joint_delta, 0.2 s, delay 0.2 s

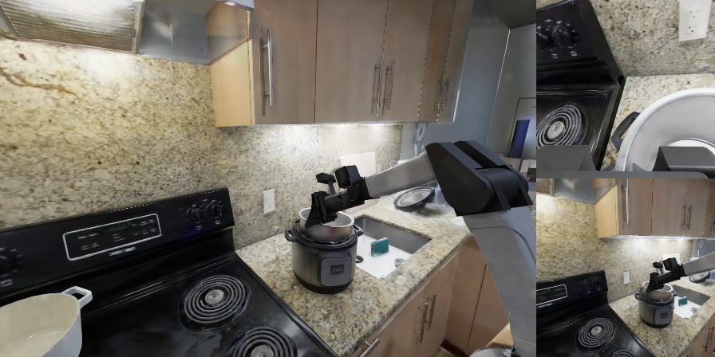R joints -9 120 90 -6 -34 -2, 552 6 181, 76 45 -47, 35 -89 -30, 16. Camera 4 425 515, 87 -43 -24, -44 -90 -3

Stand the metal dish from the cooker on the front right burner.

R543470443536617364484
